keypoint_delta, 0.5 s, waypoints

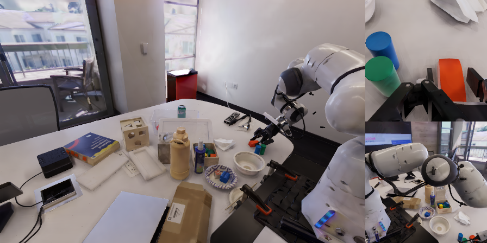R 462 631 913, -76 64 -14, -18 -1 98, 50. Camera 655, 1 47 88, 100 -2 0

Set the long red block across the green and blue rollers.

R499504498500502501499497510
